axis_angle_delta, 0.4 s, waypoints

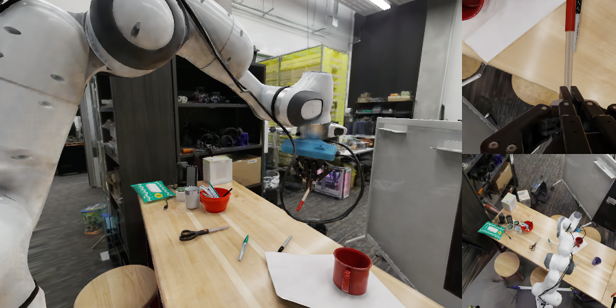R 668 -246 223, 20 5 -98, 4 100 6, 6. Camera -38 -409 460, 82 54 -19, 55 -84 0

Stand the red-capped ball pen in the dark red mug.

position: -6.5 -14.2 0.6; rotation: -0.11 -0.86 0.50 20.3; gripper: 0.0
